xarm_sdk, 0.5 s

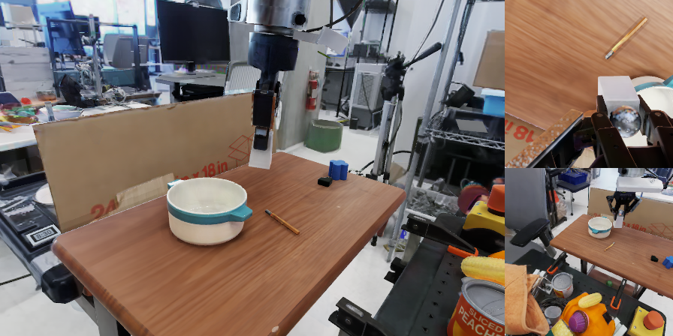R 584 12 137, 3 3 -100, -54 84 1, 31. Camera 262 413 294, 60 -71 -38, -74 -66 7
arm.set_servo_cartesian([584.2, 12.1, 137.1, 179.7, 2.3, -147.1])
arm.set_gripper_position(292)

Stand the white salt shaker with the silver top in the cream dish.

arm.set_servo_cartesian([598.7, 77.2, 132.4, 179.9, 0.1, -148.1])
arm.set_gripper_position(0)
